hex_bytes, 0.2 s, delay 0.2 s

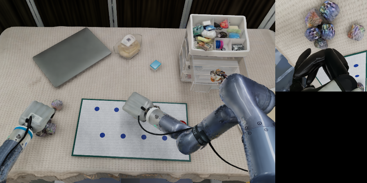R 8 837 359, -5 99 -9, -83 1 56, 14, tips -14 99 107, -30 118 132, -30 80 81, -46 82 72, -61 84 62. L -323 809 312, 13 99 -5, 38 0 92, 52, tips 24 92 119, 42 137 132, 35 83 74, 52 79 71, 66 78 58. Camera 871, 1 87 49, 100 -1 0

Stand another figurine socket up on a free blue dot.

7F780084F800800800FFF80080080080080080080080080080080080080080080081A8038617F58047FC657800800800800800800800800800800800800800800800
